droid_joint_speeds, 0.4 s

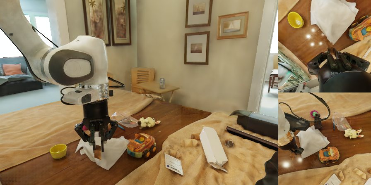R joints 45 -1 -42 -149 -5 146 126, 431 20 91, -3 -3 -100, 88 -48 -1, 21. Camera 203 -447 417, 63 73 -27, 75 -66 -1

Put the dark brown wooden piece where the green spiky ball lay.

[0.03, 0.03, 0.03, -0.33, -0.03, 0.36, 0.09, 1.00]
